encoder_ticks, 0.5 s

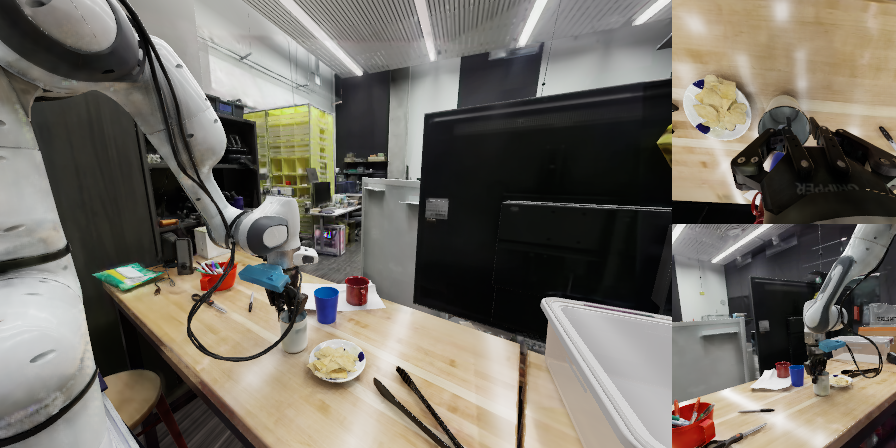R joints -11 -3 11 -150 0 148 0, 432 1 73, 0 0 -100, 0 100 0, 36. Camera -20 -447 481, 82 52 -22, 54 -84 0
1924,2018,2174,342,2046,3737,2047,36

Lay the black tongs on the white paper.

1926,1921,2165,370,2076,3607,2029,38
